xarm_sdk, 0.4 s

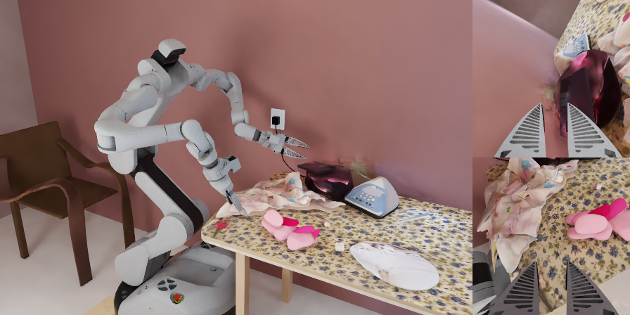R 393 -159 123, 17 46 -87, 87 -49 -8, 54. L 504 405 187, 90 31 -30, -13 -47 -87, 44. Base. Camera 1071 -1540 887, -41 84 -34, 90 44 0
right.set_servo_cartesian([393.0, -159.1, 123.4, -174.5, -28.7, 57.8])
right.set_gripper_position(382)
left.set_servo_cartesian([504.2, 405.3, 186.8, -109.3, -22.5, -63.5])
left.set_gripper_position(315)
base.move(0.0, 0.0, 0.0)

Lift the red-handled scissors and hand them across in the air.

right.set_servo_cartesian([339.3, -175.4, 86.9, -179.0, -14.1, 84.4])
right.set_gripper_position(380)
left.set_servo_cartesian([434.1, 400.5, 170.3, -96.3, -4.0, -77.4])
left.set_gripper_position(246)
base.move(-0.1, 0.0, 0.0)
